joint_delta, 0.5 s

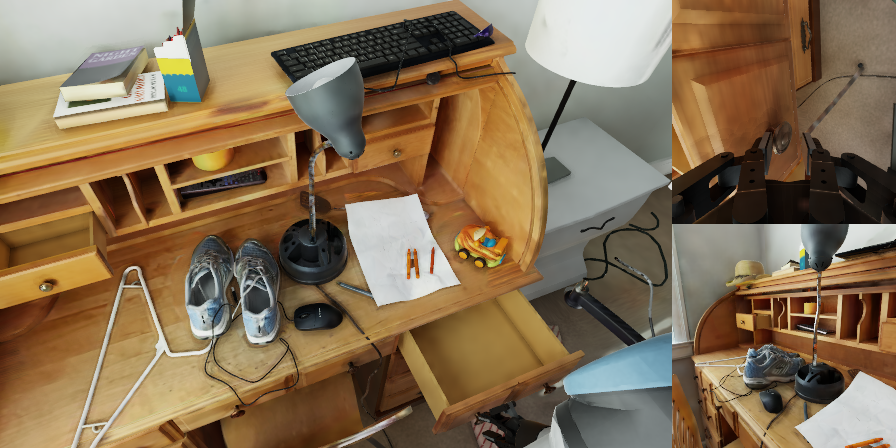R joints -270 -45 128 -160 -56 0, 274 -405 -92, 56 18 -81, -83 11 -55, 28. Camera 154 -3 876, 60 -24 -76, -37 -93 1

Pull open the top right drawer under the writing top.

R497493503506498498499
